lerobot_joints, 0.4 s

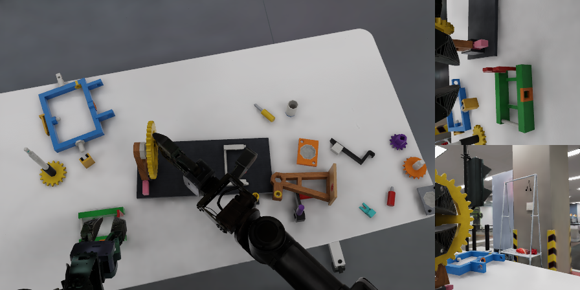R joints -14 -16 37 -85 -108 3 8, 559 42 145, 80 59 0, -1 0 -100, 12. L joints -94 64 -139 -139 -87 14 -62, 396 173 127, 71 -9 -70, 12 99 0, 27. Camera 149 -28 1099, 36 -7 -93, -18 -98 0
{"right_j1.pos": -14.0, "right_j2.pos": -16.1, "right_j3.pos": 37.2, "right_j4.pos": -85.1, "right_j5.pos": -108.3, "right_j6.pos": 2.6, "right_j7.pos": 7.6, "right_grip.pos": 13, "left_j1.pos": -94.4, "left_j2.pos": 63.9, "left_j3.pos": -138.8, "left_j4.pos": -139.2, "left_j5.pos": -86.8, "left_j6.pos": 14.1, "left_j7.pos": -62.2, "left_grip.pos": 29}

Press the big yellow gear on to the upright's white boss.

{"right_j1.pos": -14.5, "right_j2.pos": -15.3, "right_j3.pos": 37.6, "right_j4.pos": -84.4, "right_j5.pos": -108.1, "right_j6.pos": 2.4, "right_j7.pos": 7.5, "right_grip.pos": 0, "left_j1.pos": -94.4, "left_j2.pos": 63.9, "left_j3.pos": -138.8, "left_j4.pos": -139.2, "left_j5.pos": -86.8, "left_j6.pos": 14.1, "left_j7.pos": -62.2, "left_grip.pos": 30}
